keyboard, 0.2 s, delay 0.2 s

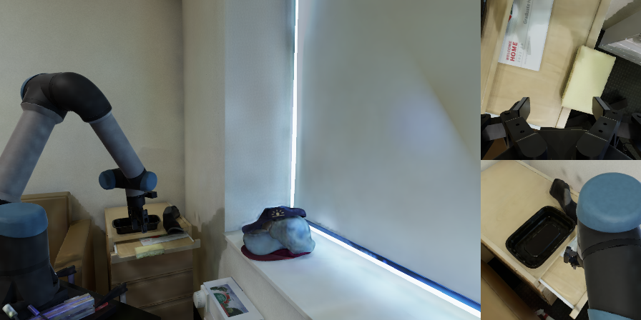R -439 468 1263, 9 100 -2, 71 -8 -70, 77. Camera 524, 0 12 99, 100 -1 0

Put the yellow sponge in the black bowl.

> d10 f1 s6 e4 j1 z7
